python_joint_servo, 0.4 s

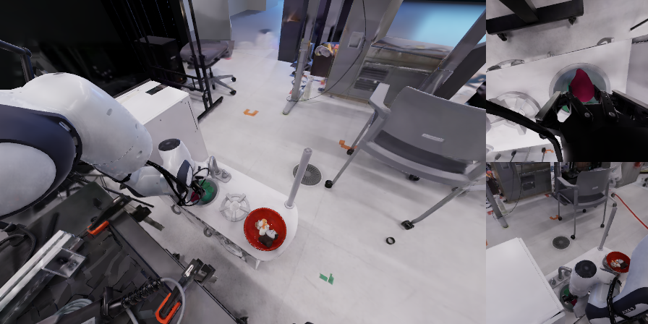R joints 10 88 7 -77 -30 167 45, 555 202 17, 3 2 -100, 11 99 2, 50. Camera 393 -235 719, 48 41 -77, 61 -79 -5
arm.servo_j([0.169, 1.541, 0.125, -1.344, -0.531, 2.906, 0.788])
arm.gripper.move(0.050)

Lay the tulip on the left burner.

arm.servo_j([0.093, 1.366, 0.103, -1.521, -0.623, 2.822, 0.582])
arm.gripper.move(0.011)
